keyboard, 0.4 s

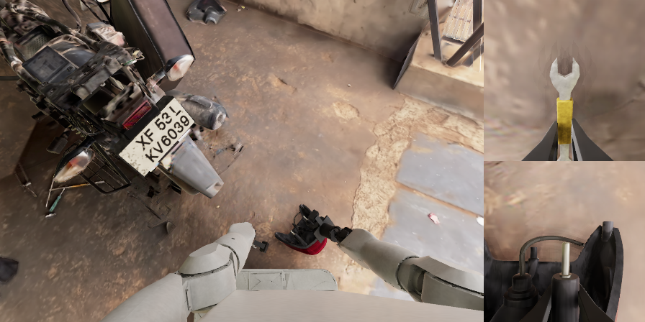R 279 1113 225, -46 76 45, 67 -3 74, 19. L -16 1170 153, 0 100 0, -38 0 -92, 12. Base. Camera 1208, -2 90 44, 100 3 0

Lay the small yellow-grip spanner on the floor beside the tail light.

R> a1 f8 s1 x19 L> f7 x12
